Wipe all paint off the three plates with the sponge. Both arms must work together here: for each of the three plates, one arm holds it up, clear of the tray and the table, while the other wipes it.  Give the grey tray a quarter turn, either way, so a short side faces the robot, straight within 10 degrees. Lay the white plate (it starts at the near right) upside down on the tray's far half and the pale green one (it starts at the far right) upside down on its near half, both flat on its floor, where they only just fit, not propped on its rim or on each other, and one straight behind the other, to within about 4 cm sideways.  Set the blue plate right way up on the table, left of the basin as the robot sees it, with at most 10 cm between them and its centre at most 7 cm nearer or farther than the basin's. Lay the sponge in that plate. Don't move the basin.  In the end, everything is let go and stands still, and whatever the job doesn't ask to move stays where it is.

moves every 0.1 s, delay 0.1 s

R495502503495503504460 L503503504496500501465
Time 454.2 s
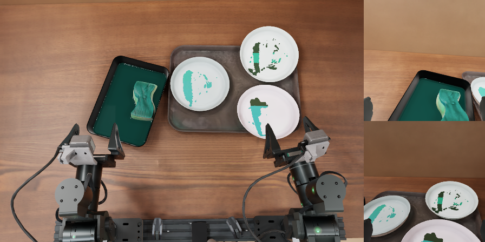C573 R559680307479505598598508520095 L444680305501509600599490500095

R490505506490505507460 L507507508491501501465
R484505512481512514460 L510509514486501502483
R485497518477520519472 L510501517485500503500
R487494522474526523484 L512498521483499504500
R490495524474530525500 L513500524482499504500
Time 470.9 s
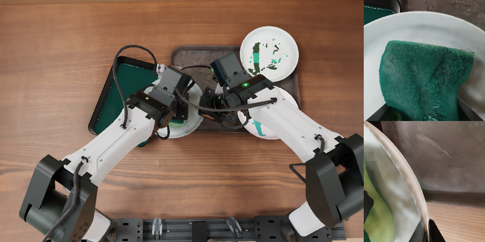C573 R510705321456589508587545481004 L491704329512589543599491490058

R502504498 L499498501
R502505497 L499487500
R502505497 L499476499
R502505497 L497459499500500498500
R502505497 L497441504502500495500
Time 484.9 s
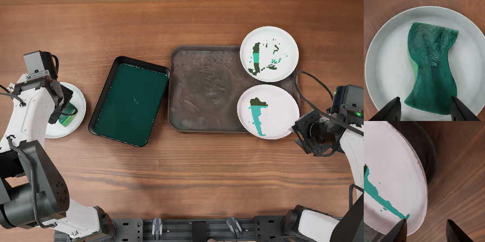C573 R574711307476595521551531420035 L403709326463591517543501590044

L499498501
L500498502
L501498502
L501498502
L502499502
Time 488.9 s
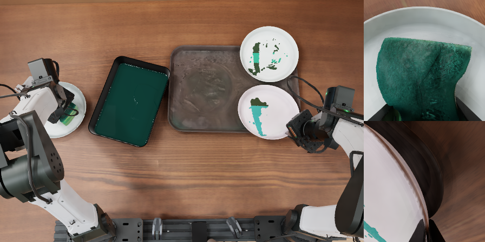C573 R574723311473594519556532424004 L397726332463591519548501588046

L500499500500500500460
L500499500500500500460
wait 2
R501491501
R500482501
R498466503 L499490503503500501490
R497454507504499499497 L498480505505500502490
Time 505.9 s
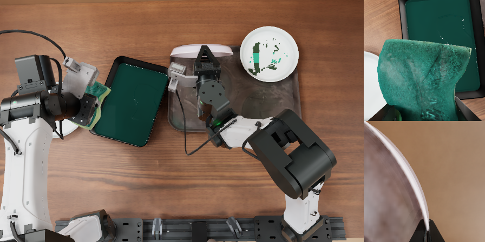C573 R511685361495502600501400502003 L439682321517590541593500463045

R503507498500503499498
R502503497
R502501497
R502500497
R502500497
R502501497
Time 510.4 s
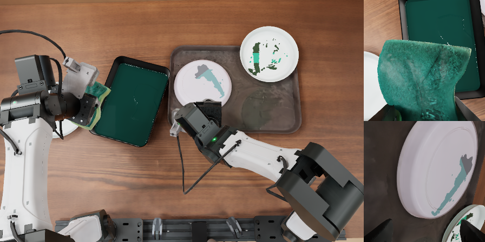C573 R514712327504571570502430571059 L439682321517590541593500463045

R523472517498532532500
R525478518497535536500
R524478518496536538500
R522477518497536540500
R521476518497536540500
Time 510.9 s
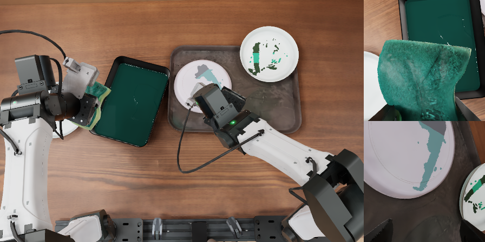C573 R527707332508577564554443562059 L439682321517590541593500463045

R520476517497536540500
R520477517497536540500
R520478517497536539500
R521479516498536539500
R520484515499537537500
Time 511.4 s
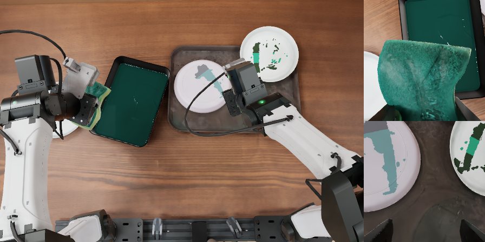C573 R539704337503583555594480526059 L439682321517590541593500463045

R521489514500538536500
R522494515500539534500
R524499514500540533500
R526506511499540532500
R527513508497540532500
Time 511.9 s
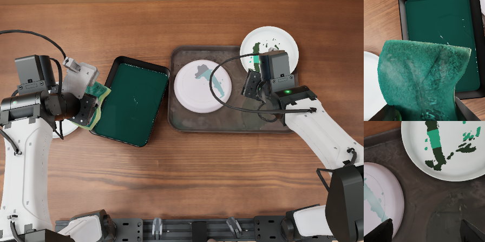C573 R550703344497582556595520476059 L439682321517590541593500463045

R528520505495540532500
R528522505494540532500
R528521505494540532500
R528520505495540531500
R524521504495535528500
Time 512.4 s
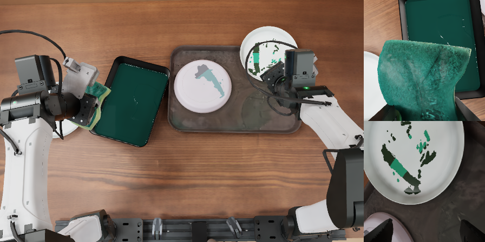C573 R563708348496582557556549433059 L439682321517590541593500463045

R520522503496531525500
R512521500496520517500
R506520497496511511500
R502514497497505506500
R501509497498502503500
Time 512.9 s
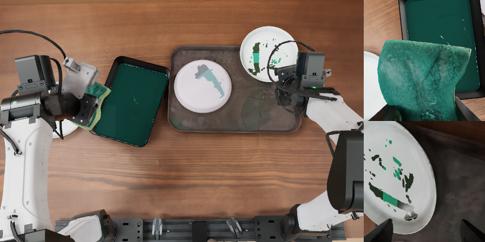C573 R569715350494582556520556420059 L439682321517590541593500463045

R502506497
R502505497
R502505497
R502505497
R502505497
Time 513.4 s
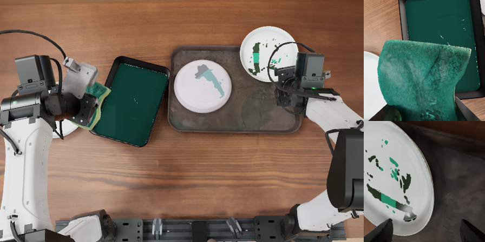C573 R569716350494583556518556419059 L439682321517590541593500463045

R502503498
R501501499
hold
hold
hold
R506501501500493499468
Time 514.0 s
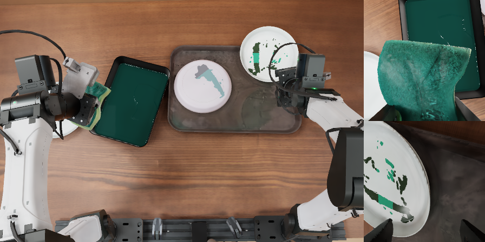C573 R569717350493583555517556419059 L439682321517590541593500463045

R512501503500486498468
R515500506501480497485
R513495512503476496500
R508493518505477497500
R504495520506479497500
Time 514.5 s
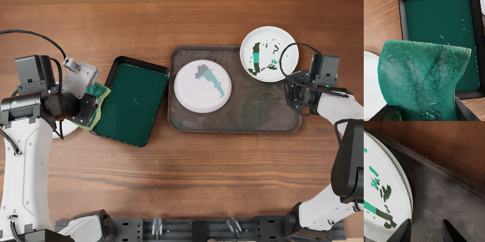C573 R576720348486586550530552420028 L439682321517590541593500463045

R498502521505485498500
R495505520504490499500
R495505520504494499500
R496501520505496499500
R496498519505497499500
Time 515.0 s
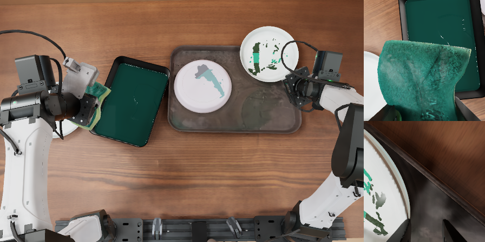C573 R576726352480586548541552425028 L439682321517590541593500463045

R496497518505498499500
R496498517504498499500
R495500515503498499500
R494503514503498499500
R494504511
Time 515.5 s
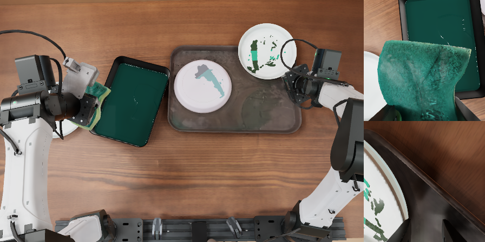C573 R576726356480584551542554427028 L439682321517590541593500463045

R494504508
R494504505
R494504505
R494504505
R494504505
R494504505
R494504504
R494504505
R496497499499499499506
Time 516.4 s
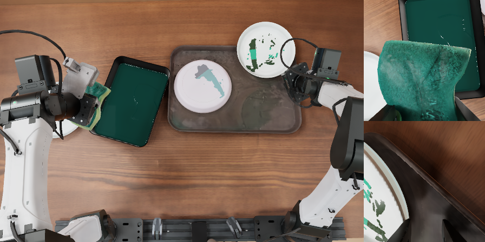C573 R576726357480583552542555428028 L439682321517590541593500463045

R499491492499499500506
R505474485499497499500
R509458480500495497500
R509452490504492496500
R510448506510491495500
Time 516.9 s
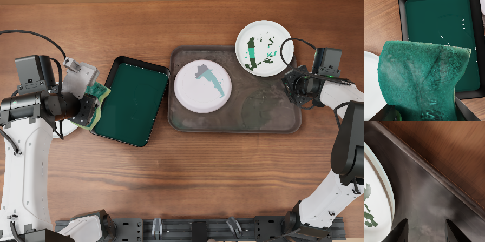C573 R575724351478587544545549426033 L439682321517590541593500463044

R505465516510492496500
R502479521509494497500
R501487518508497499500
R500492516506499500500
R500493510504499500500
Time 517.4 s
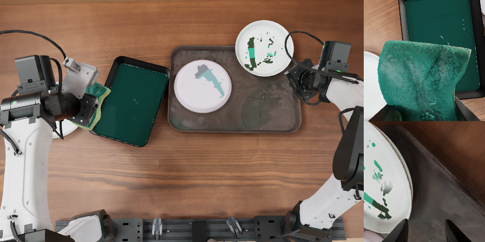C573 R577719354478585547552551431033 L439682321517590541593500463044

R501490509504499500500
R501486510505500500500
R501486510505500500500
R501486509505500500500
R501486509505500500500
R500488508504499500500
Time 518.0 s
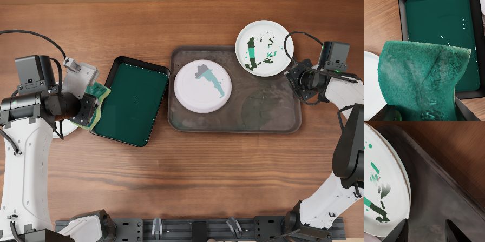C573 R577719355478585548552551432033 L439682321517590541593500463044

R500490505503500500500
R500492503
R500494501
R500494501
R500494501
R500494501
R500495501
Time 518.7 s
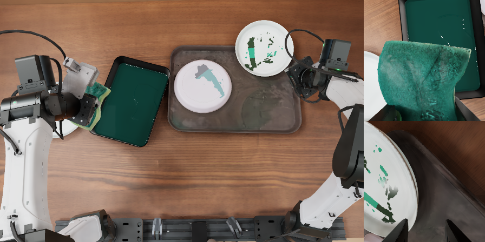C573 R577718356478584549552553433033 L439682321517590541593500463044

R500497501
hold
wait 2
R495501505502499502494
R490502510504499503494
R488507511502499503500
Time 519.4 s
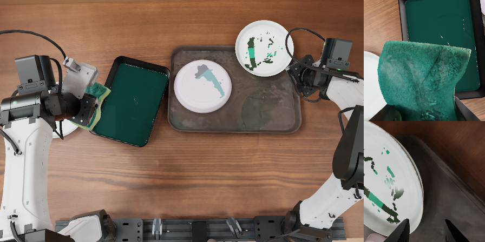C573 R577716358478582552552555435029 L439682321517590541593500463044

R489516508
R492524507497500502500
R495530506496501502500
R496530501494501502500
R497528500494501501500
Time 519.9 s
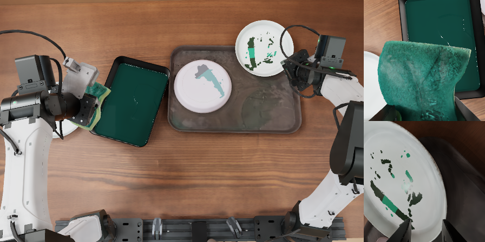C573 R574717363476579556552559438028 L439682321517590541593500463044

R498525501496501501500
R498526501496501500500
R499526498495501500500
R499527498494500500500
R500526499495501500500
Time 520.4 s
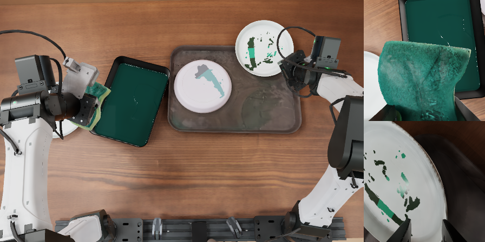C573 R573720365475579556551560438028 L439682321517590541593500463044

R500526499495501500500
R500524497495501500500
R500523496495500500500
R501522495495501500500
R501522495495501500500
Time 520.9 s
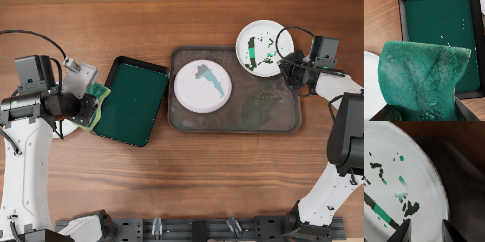C573 R572721366475579556551560439028 L439682321517590541593500463044

R500522494494501500500
R500522494494501500500
R500519494495501500500
R501512495496500500500
R501509495497500499500
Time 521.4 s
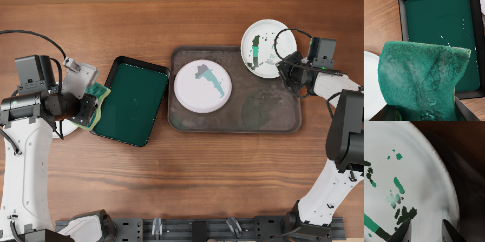C573 R572724366475580555551559437028 L439682321517590541593500463044

R501507496
R501506496
R501505496
R501504497
R501504497
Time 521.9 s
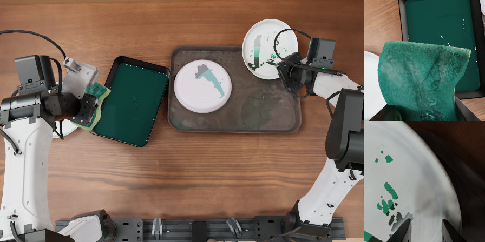C573 R572725365475580554551559437028 L439682321517590541593500463044

R501504497
R501504497
R501503498
R501503497
R501503498
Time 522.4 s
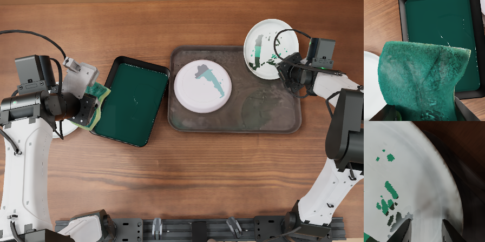C573 R572725365475581554551558436027 L439682321517590541593500463044

R501503498
R501503498
R501503498
R501503498
R501502498
R501502498
R502499496
R503495494
R503492492
R503488490
R503485489
R504481491
R507471486502503501500
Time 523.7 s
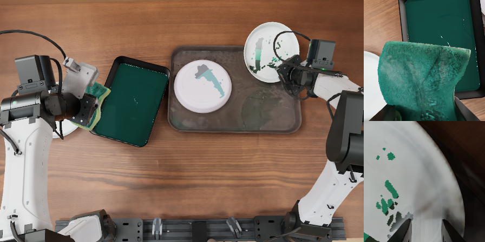C573 R572726362476583551552555435027 L439682321517590541593500463044

R510461480502506502500
R511455481504508502500
R511451489507509502500
R507460499508508502500
R504467508509506502500
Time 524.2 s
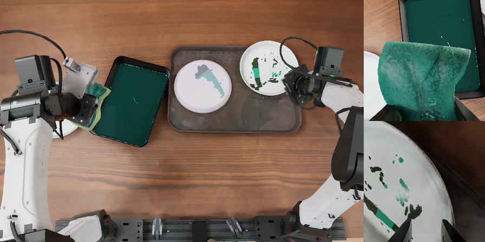C573 R575721350479587545548549428027 L439682321517590541593500463044

R501476515509504502500
R499481519509503503500
R498482520509502503500
R497485518508502503500
R498483516508501503500
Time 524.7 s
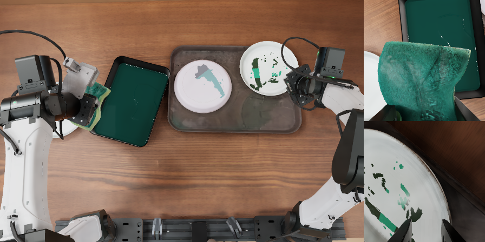C573 R576721351482586547546550426027 L439682321517590541593500463044

R498480515508501503500
R497480514507501503500
R497480514508501503500
R497480514508501503500
R497481512507500503500
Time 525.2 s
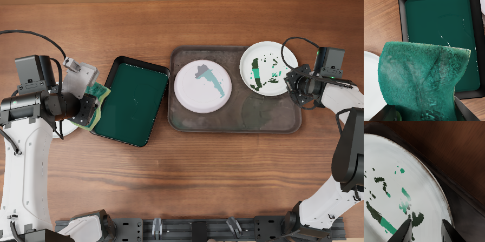C573 R576721352482586548545551426027 L439682321517590541593500463044

R497483509505500502500
R497484509505499502500
R498484509505499501500
R499486507504499500500
R499490505503499500500
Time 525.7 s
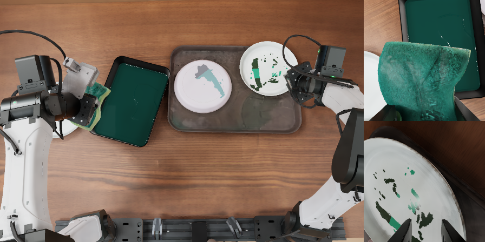C573 R576719354481584551543554428027 L439682321517590541593500463044

R499496502
R500500500
hold
hold
R501495495500500500513
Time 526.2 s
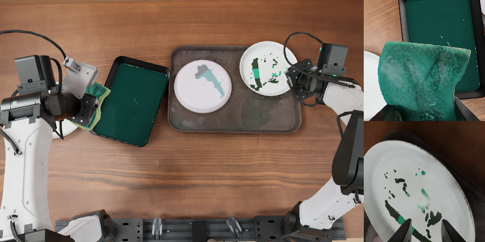C573 R576717355480583553543556429027 L439682321517590541593500463044

R501490491500500500513
R503484480498499500507
R505484470496498500500
R507492464492496500500
R510502460489495499500
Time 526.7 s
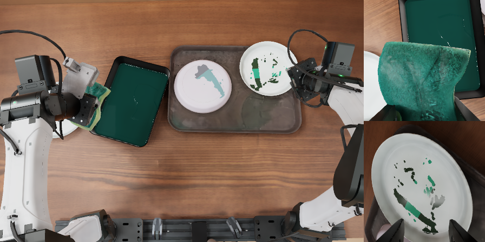C573 R575709351479583552544555429040 L439682321517590541593500463044

R508514467489494499500
R505518477491494499500
R501522487494496500500
R499526493495497500500
R499527494495499501500
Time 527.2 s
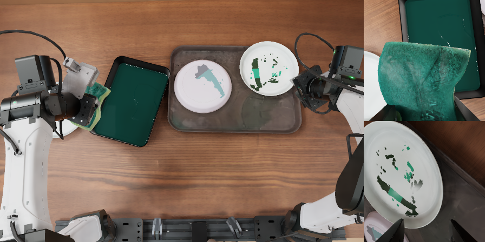C573 R577709344478587545548550428040 L439682321517590541593500463044

R498530491493499501500
R498527488493499501500
R499525487493500501500
R499524487492500501500
R499524487492500501500
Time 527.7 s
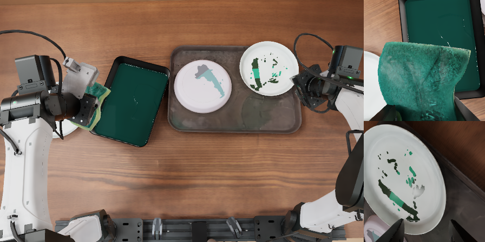C573 R578710345478586546548550429040 L439682321517590541593500463044

R499523488493500501500
R500523488493500501500
R500519489494500501500
R500511493496499500500
R500505497
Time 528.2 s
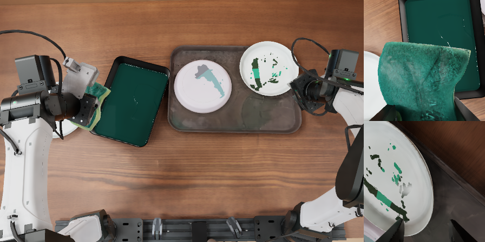C573 R577715343477588541548547426040 L439682321517590541593500463044

R501502498
R501502498
hold
hold
hold
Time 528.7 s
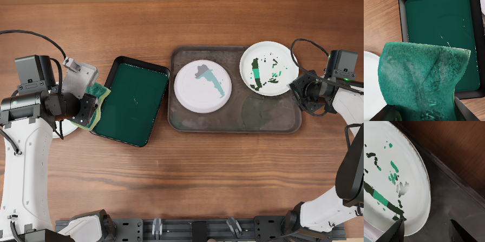C573 R577716342477589540549546426040 L439682321517590541593500463044

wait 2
R500507503
R499514505501501500500
R500513505
R499512504
R499509507
R498510507
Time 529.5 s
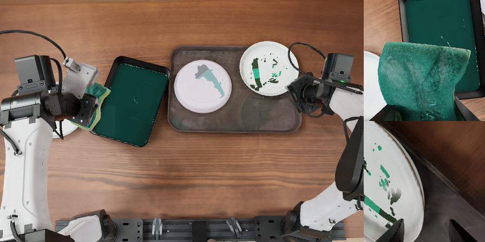C573 R577721343477589540549546426040 L439682321517590541593500463044

R497507505
R496505505
R496505506
R497506506
R497507506
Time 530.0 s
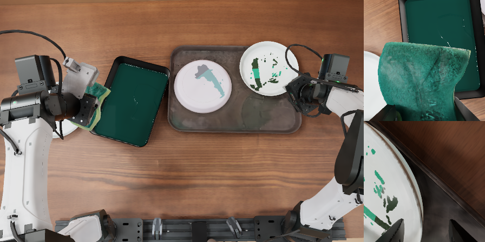C573 R577724344476588540549547426040 L439682321517590541593500463044

R497506506
R497503505
R498500505
R498500504
R498500504
